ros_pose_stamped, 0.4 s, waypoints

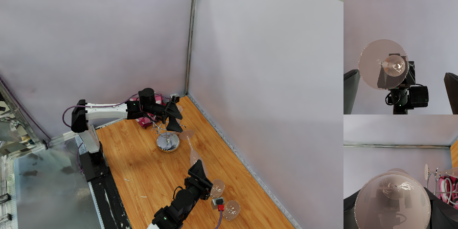R 373 -142 382, 90 43 -4, -2 -5 -100, 55. L 409 76 403, 65 -76 1, -2 0 100, 91. Camera 88 -442 1174, 31 57 -76, 88 -47 0
right_pose: {position: {x: 0.3733, y: -0.1416, z: 0.3817}, orientation: {x: -0.616, y: 0.372, z: -0.383, w: 0.579}}
right_gripper: {position: 0.0547}
left_pose: {position: {x: 0.4092, y: 0.0759, z: 0.4028}, orientation: {x: 0.662, y: 0.237, z: 0.252, w: 0.664}}
left_gripper: {position: 0.0913}

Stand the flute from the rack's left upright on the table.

right_pose: {position: {x: 0.3690, y: -0.1873, z: 0.3246}, orientation: {x: -0.757, y: 0.274, z: -0.428, w: 0.411}}
right_gripper: {position: 0.0143}
left_pose: {position: {x: 0.4806, y: 0.1062, z: 0.4213}, orientation: {x: 0.708, y: 0.237, z: 0.395, w: 0.536}}
left_gripper: {position: 0.0926}
